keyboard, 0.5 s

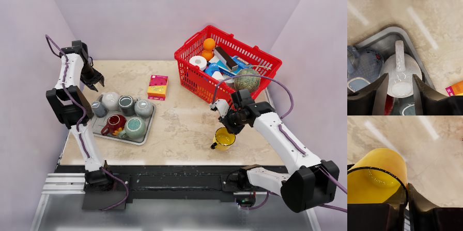R 258 728 322, -19 95 25, 67 -6 74, 6. L -391 730 571, -14 97 20, 63 -7 78, 36. Camera 855, 0 88 48, 100 0 0

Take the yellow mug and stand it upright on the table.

R> d1 f4 s1 k1 l1 x6 L> a1 f3 x1
